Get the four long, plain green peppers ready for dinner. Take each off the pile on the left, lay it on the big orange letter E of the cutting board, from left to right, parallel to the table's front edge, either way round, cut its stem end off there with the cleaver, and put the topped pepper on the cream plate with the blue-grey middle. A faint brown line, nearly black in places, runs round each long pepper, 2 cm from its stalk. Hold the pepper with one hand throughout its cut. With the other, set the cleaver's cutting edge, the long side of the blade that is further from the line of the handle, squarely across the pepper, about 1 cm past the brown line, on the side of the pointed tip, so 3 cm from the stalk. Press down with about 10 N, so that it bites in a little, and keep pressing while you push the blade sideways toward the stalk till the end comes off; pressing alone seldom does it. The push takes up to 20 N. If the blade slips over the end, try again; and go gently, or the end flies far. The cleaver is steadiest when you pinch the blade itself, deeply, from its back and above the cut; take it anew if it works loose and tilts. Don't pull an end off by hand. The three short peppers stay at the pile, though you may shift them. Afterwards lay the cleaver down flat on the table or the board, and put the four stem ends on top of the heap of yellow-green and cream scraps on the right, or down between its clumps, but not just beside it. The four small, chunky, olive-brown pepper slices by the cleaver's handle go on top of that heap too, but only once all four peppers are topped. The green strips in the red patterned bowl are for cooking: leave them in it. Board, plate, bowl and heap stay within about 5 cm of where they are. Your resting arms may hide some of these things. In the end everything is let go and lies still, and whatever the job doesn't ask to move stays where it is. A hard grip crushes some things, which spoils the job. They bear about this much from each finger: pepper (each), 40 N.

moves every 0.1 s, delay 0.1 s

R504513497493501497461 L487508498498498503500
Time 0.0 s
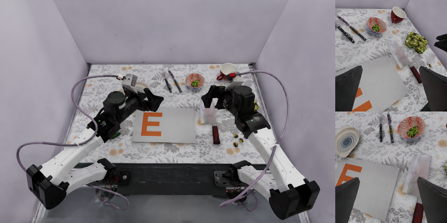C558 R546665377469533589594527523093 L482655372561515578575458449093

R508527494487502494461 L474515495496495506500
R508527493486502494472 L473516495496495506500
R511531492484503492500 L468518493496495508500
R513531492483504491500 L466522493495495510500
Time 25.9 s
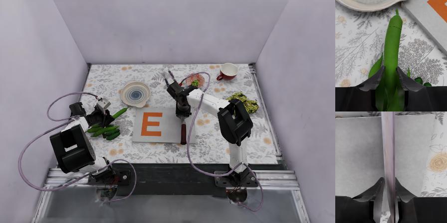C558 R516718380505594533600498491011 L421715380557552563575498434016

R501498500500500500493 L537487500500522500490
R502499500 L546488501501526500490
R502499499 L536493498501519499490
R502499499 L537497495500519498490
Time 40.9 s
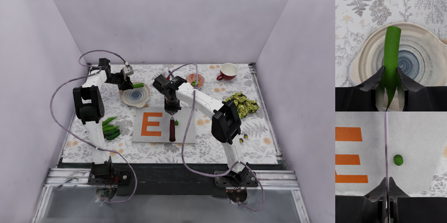C558 R502704378503595532600498497002 L445711431578556528530507405016

R499502500 L498515506
R499502500 L499514505501501497490
R499502500 L499512506502501497490
L499510505502501497490
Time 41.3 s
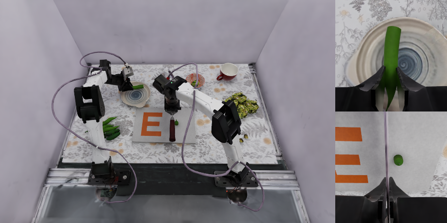C558 R502704378503595532600498497002 L444715432578557527529506405016

L499512504502501497490
L499515502501501497490
L500517502501501497490
L500518501500501497490
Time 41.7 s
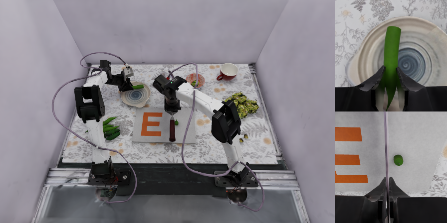C558 R502704378503595532600498497002 L444716433578556528529507405016

L500515502500501497490
L500512502501501497490
L500510502501501497490
L499508501501500497490
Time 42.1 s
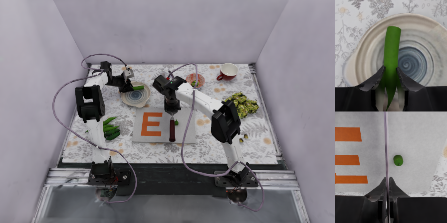C558 R502704378504595532600497497002 L444719433578557528529507405016

L500507501500500497490
L500507501500500497490
L500504501500501497490
L500503501500501497517
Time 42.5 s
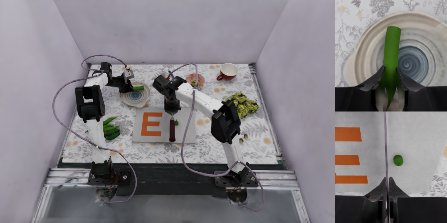C558 R502704378504595532600497497002 L444720433578556528529508405016

L501501500500501497517
L502497500501501498515
L503495500
L502496500
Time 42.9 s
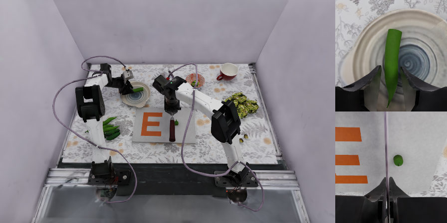C558 R502704378504595532600497497002 L443721433579555528529506405032

L502497500
L501498500
L501498500
L501498500
L501498500
L501498500
L501498500
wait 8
L499486498
L499474497
L499463494
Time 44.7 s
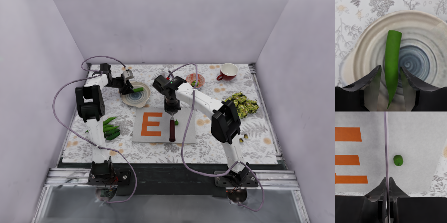C558 R502704378504595532600497497002 L444721433579554528529506405032

L498456492
L493460486497498505508
L488467480494495510508
L480481470489492515506
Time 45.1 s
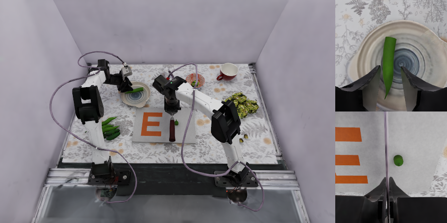C558 R502704379504595532600497497002 L444711430579555528529506405036

L474493464486490519500
L471505457483489521500
L469514453480488522500
L467516452479487523500
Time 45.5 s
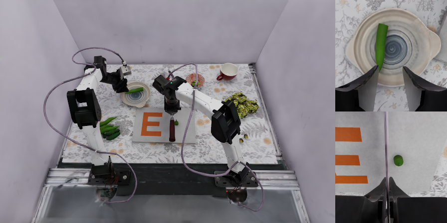C558 R502704379504595532600497497002 L438705422567568529534506406039

L466515452479486524500
L466512452480486524500
L467510452480485524500
L466510452480485524500
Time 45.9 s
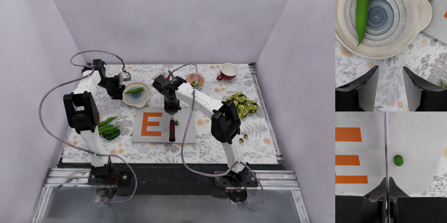C558 R502704379504595532600497497002 L430707409548584523543500410039

L466510451480485524500
L467510450480486524500
L468509450480486524500
L470509452480487525500
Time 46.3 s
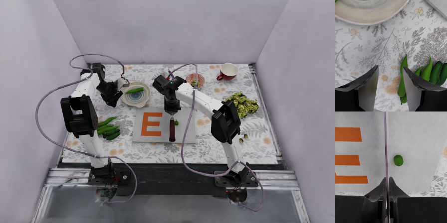C558 R502704379504595532600497497002 L421709397528595515553498415039

L472509456481488524500
L479507465485490519500
L482510473489492515500
L486512478492494511500
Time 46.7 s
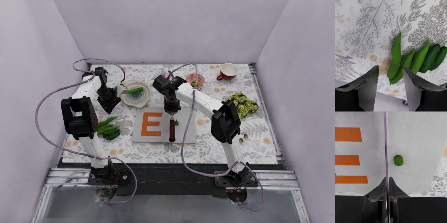C558 R502704379504595532600497497002 L414712388509599504561498420039

L488513482493495509500
L491510488495496508500
L492509495497497506500
L494509497498497505500
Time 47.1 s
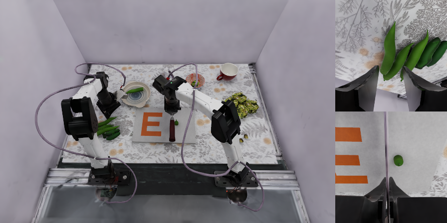C558 R502704379504595532600497497002 L412715383504600499563497422039

L495510497498498504500
L495511497498498504500
L495512497498498504500
L495512497498498504500
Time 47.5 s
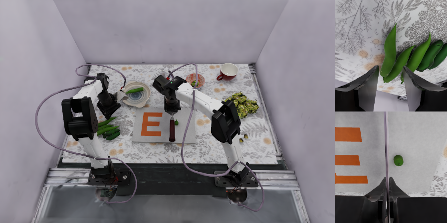C558 R502704379504595532600497497002 L412717382503600499563497422039

L495510497498498504500
L495507498497498504500
L495504498497498504500
L495504497497498504500
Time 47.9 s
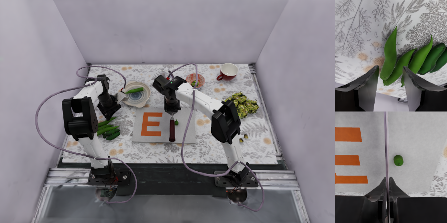C558 R502704379504595532600497497002 L412719382503600500563498422039

L495504497497498504500
L495504497497498504500
L496504497497498503500
L498504498497498502500
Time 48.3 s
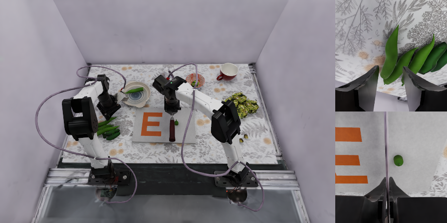C558 R502704379504595532600497497002 L411719382501600500564499423039

L499504498
L500503499
hold
L501498502
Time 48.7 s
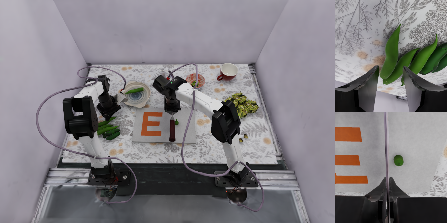C558 R502704379504595532600497497002 L410720382499600497565498424039

L501498502
L501498502
L501498502
L501498502
L501498502
L501498501
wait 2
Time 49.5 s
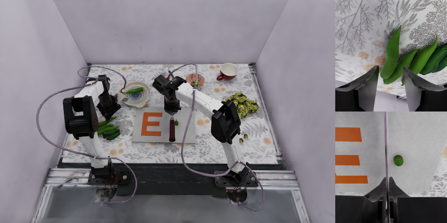C558 R502704379504595532600497497002 L410720382499600498565499424039

hold
L500508499496501505500
L500517499492501509500
L499525499488502514500
L497529497486501517500
L494520496490500514500
L492509497495499510500
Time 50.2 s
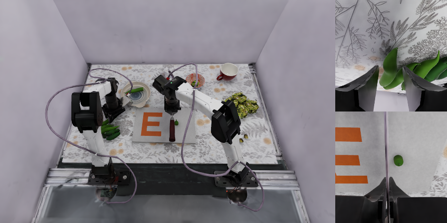C558 R502704379504595532600497497002 L412728382489598487562496422039

L491500497498499506500
L492499498499499504500
L494499498
L494500498
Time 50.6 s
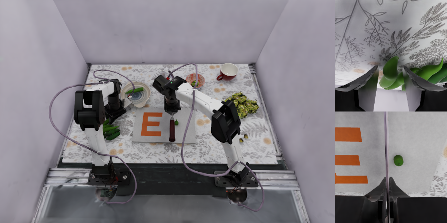C558 R502704379504595532600497497002 L412730382484598485562498422039

L495500497499499502461
L495500497499499501461
L497500498499499501475
L498500498499499501484
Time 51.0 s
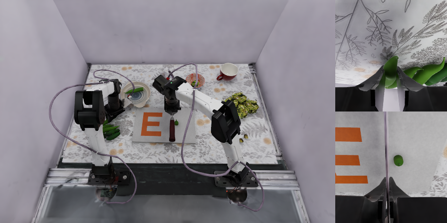C558 R502704379504595532600497497002 L411729382483597485562499422016

L499501498499500500484
L499500499500500500485
L500489499
L500477499
